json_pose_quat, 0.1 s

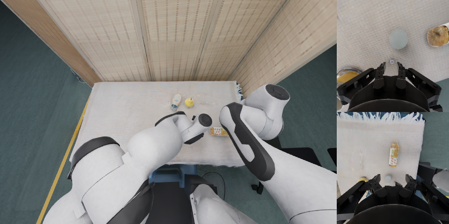R 430 -335 256, 0 1 -100, -100 -9 0, 78. L 395 -171 57, 0 0 -100, -34 -94 0, 36. Camera 223 -11 875, 38 3 -92, 5 -100 -1
{"right": {"position": [0.430, -0.335, 0.256], "rotation": [0.002, -0.739, 0.673, 0.003], "gripper": 0.078}, "left": {"position": [0.395, -0.171, 0.057], "rotation": [0.002, -0.985, 0.175, 0.001], "gripper": 0.036}}

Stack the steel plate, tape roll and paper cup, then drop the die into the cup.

{"right": {"position": [0.430, -0.335, 0.255]}, "left": {"position": [0.395, -0.173, 0.051], "rotation": [0.001, -0.986, 0.164, 0.001]}}
